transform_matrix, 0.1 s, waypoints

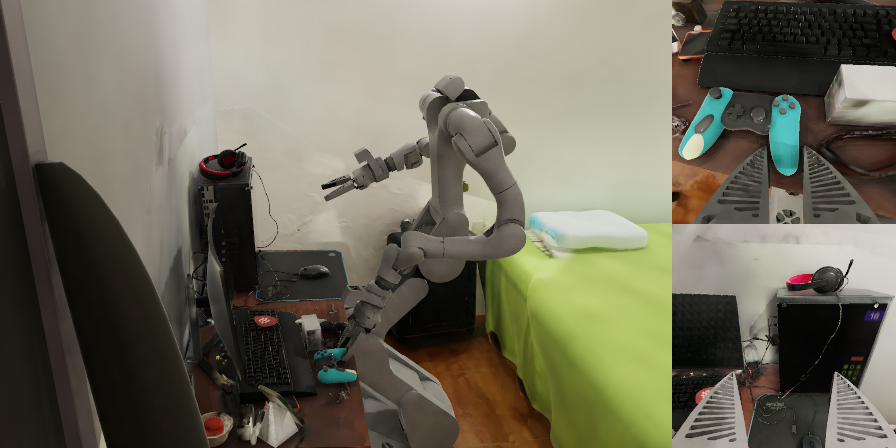R 353 -267 380, 92 -2 -39, -1 -100 3, 119. L 349 232 22, 49 9 -87, 17 -99 -1, 44. Camera 549 1780 1007, -11 -93 -34, -99 11 0
right matrix: 0.395 -0.011 0.919 0.353 0.020 -1.000 -0.020 -0.267 0.919 0.026 -0.395 0.380; gripper: 0.119
left matrix: 0.854 0.171 0.491 0.349 0.143 -0.985 0.094 0.232 0.500 -0.010 -0.866 0.022; gripper: 0.044

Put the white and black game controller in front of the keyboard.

left matrix: 0.852 0.169 0.495 0.351 0.142 -0.986 0.093 0.231 0.503 -0.009 -0.864 0.021; gripper: 0.049
